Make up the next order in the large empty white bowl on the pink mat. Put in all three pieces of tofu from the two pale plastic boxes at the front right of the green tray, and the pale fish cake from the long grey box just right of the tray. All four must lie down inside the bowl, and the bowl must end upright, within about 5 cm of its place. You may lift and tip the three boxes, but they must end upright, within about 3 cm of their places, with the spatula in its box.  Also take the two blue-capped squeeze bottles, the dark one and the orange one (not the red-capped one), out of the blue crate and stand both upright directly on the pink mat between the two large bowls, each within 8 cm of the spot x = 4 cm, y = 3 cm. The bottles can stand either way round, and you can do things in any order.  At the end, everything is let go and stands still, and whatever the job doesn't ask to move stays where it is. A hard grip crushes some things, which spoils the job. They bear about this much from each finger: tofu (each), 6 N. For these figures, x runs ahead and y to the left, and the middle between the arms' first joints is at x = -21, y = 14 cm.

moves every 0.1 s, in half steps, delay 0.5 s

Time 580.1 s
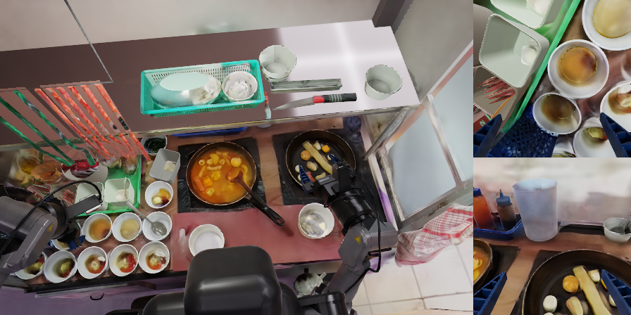C565 R557736356465531589593505535101e561756249 L376738310487596524551528418101e370669232

L516520525484522521500e541486567
L514518521487518517500e538490557
L513514517491514515500e531494544
L509512511493510512500e522498532
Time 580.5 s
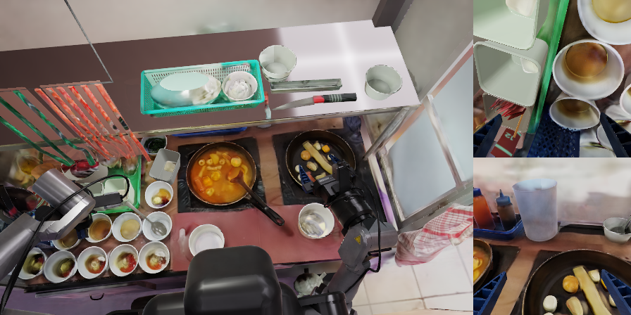C565 R557736356465531589593505535101e561756249 L379743317469594514527523406101e377660252

L506508506496506506500e513500517
Le506500506
hold
hold
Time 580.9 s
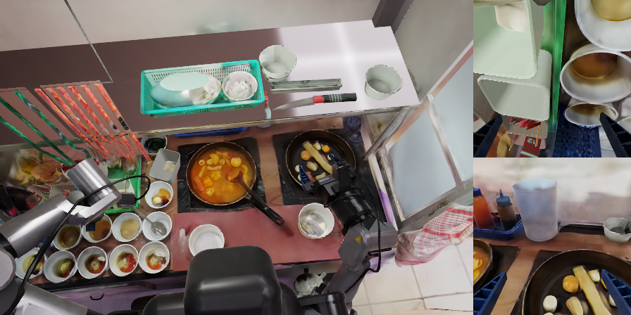C565 R557736356465531589593505535101e561756249 L383746322457590510510516402101e384657265

hold
hold
L494508500500500500460
L488514501500500500460
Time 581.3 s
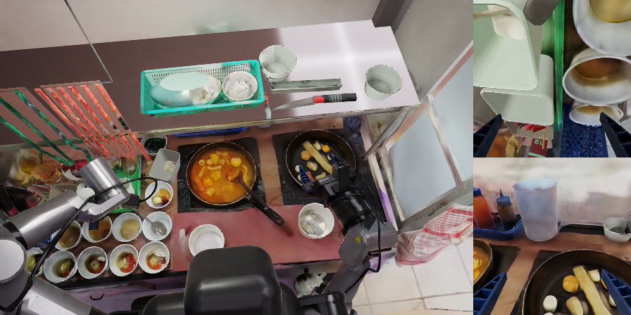C565 R557736356465531589593505535101e561756249 L384747323454588510506514401101e387657269

L486518499500500500460
L486516499500500500460
L488514499500500500470e508492503
L490512499500500500486e510490503
L492506501
L494508502
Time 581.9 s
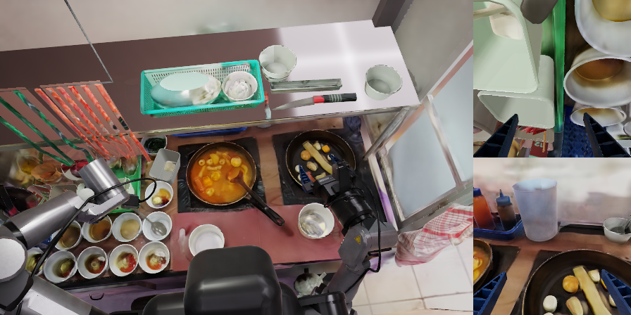C565 R557736356465531589593505535101e561756249 L382749324454588510505514401061e387657269

L494508502
L494508500
L494508500
L494508500
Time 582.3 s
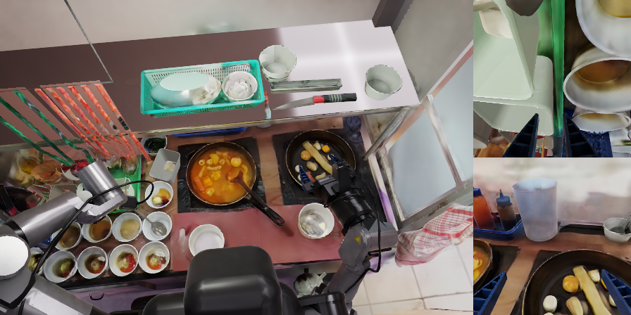C565 R557736356465531589593505535101e561756249 L380752324454588510505514401024e388657269

L494508500
L494506500e508492503
L496506500e508492503
L496502502
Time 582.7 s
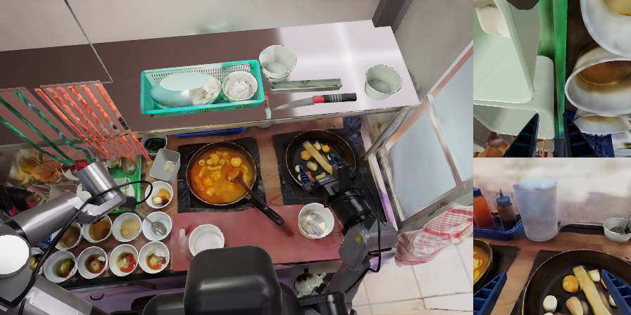C565 R557736356465531589593505535101e561756249 L379754324454588510505514401024e387657270

L496504502
L496506500
L496506500
L496506500
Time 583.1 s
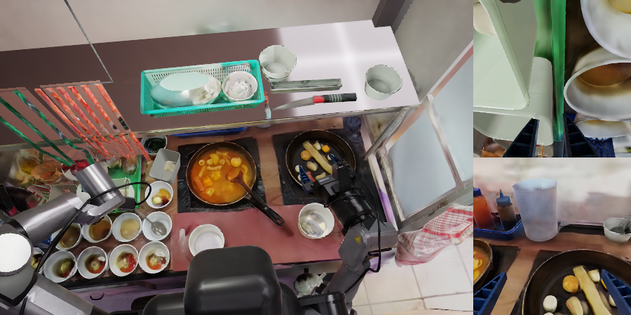C565 R557736356465531589593505535101e561756249 L378755324454588510505514401024e388657270

L494506500
L494506500
L496504500
hold
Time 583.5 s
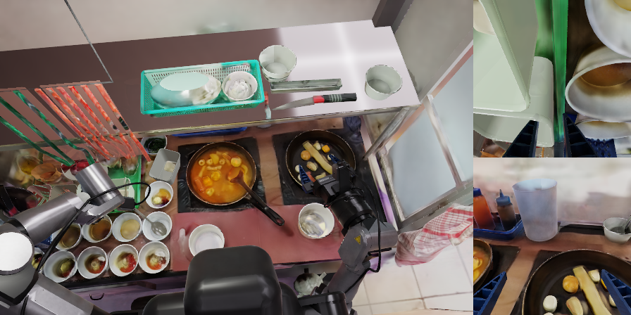C565 R557736356465531589593505535101e561756249 L377756324454588510505514401024e388657270

hold
hold
hold
L500500500500500500493
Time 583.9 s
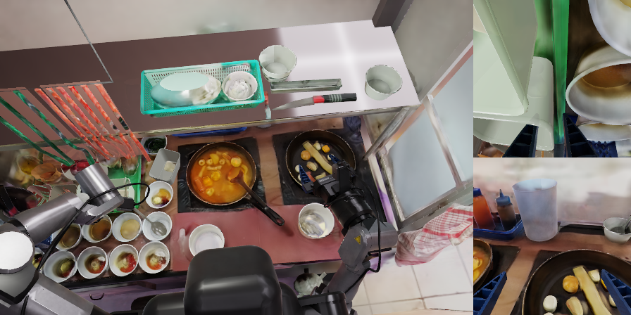C565 R557736356465531589593505535101e561756249 L376757324454588510505514401024e388657271

L500500500500500500493
L500500500500500500487
L500500500500500500489
L500500500500500500492
L500500500500500500495
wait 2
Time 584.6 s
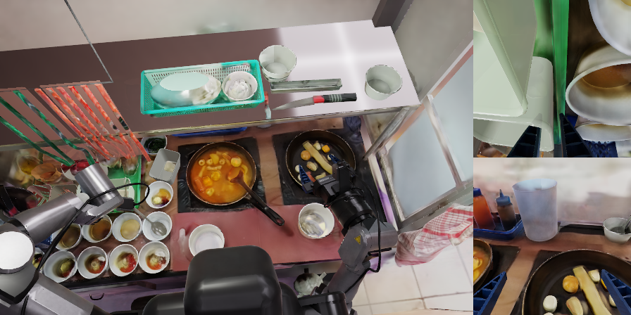C565 R557736356465531589593505535101e561756249 L376757324454588510505514401015e388658271

hold
L500488500
L500476498
L500470500
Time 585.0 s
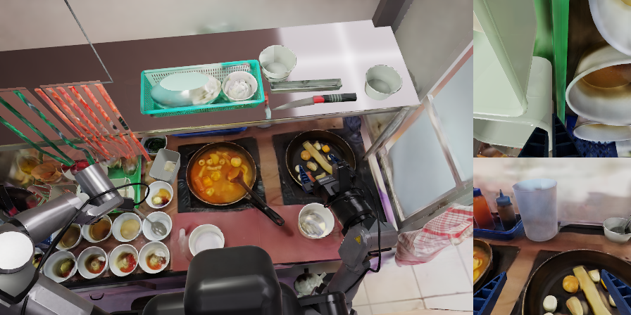C565 R557736356465531589593505535101e561756249 L376757324454588510505514401003e388657270

L504470500
L504468500
L504476500
L502476498
L502472494
L504470496e505480484
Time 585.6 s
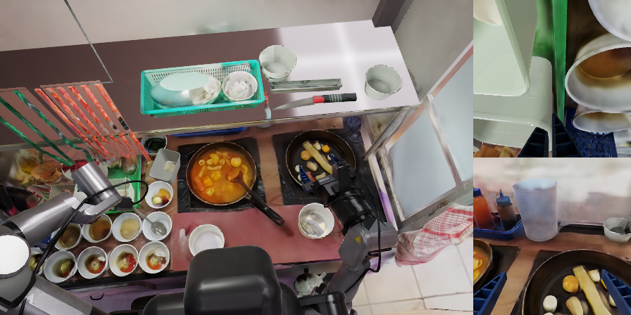C565 R557736356465531589593505535101e561756249 L376753324454588510505513401003e387656269

L504470496e507478486
L502468496
L502476496
L502478494
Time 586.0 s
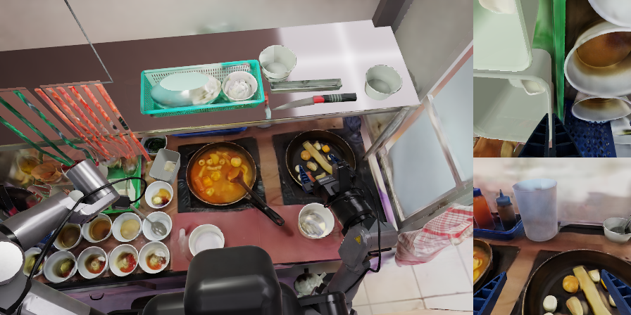C565 R557736356465531589593505535101e561756249 L376748323454588510505513401002e387655266

L503474490
L503470490
L505470492e507478483
L505472492e511476483
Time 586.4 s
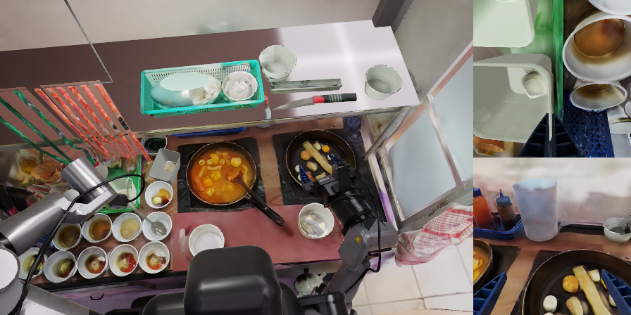C565 R557736356465531589593505535101e561756249 L376742322454588510505514401002e387652263

L502476494
L502488496
hold
hold
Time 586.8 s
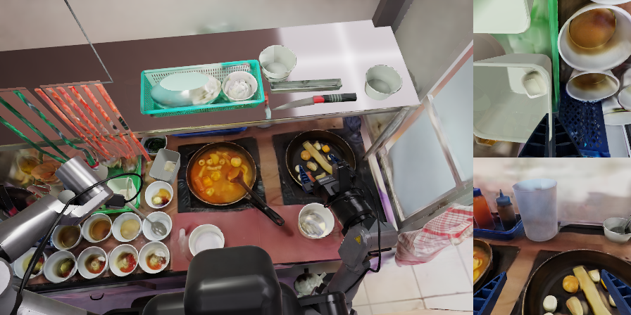C565 R557736356465531589593505535101e561756249 L376737320454588510505513401002e386650260

hold
hold
L498502502501502490498
L494502504502502480498
